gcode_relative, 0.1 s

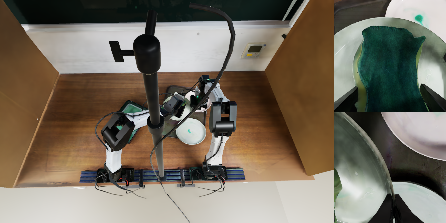R 369 -188 102, 0 29 -96, -11 -95 -29, 3. L 366 -97 123, 62 -32 -72, -45 -89 1, 58. Camera -169 -26 1000, 50 -1 -87, -2 -100 0

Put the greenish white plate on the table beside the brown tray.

T1 G91 G1 X0.0 Y0.0 Z0.0 A0.0 B0.0 C0.1 S0.0
T2 G91 G1 X0.0 Y0.0 Z0.0 A0.2 B0.0 C-0.1 S19.6
